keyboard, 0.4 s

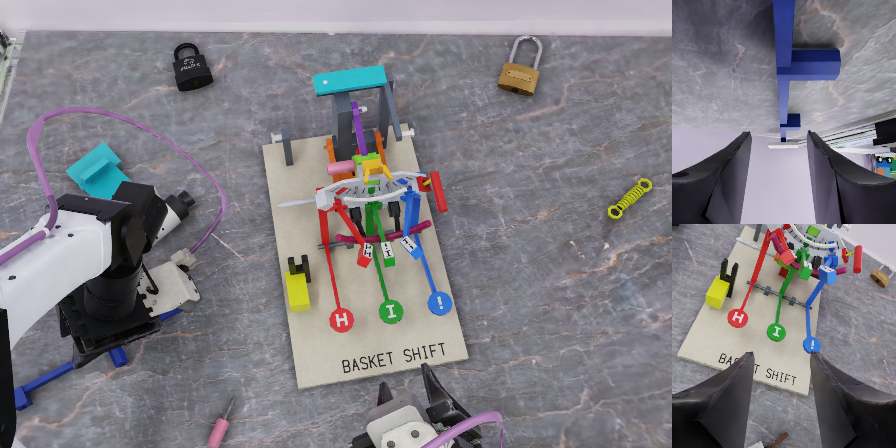R 61 648 132, -30 17 94, 87 -35 34, 41. L -332 816 215, -32 93 -18, 50 0 -87, 40. Camera 868, -1 91 42, 100 1 0

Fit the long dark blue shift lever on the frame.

L> a2 f11 s1 x1
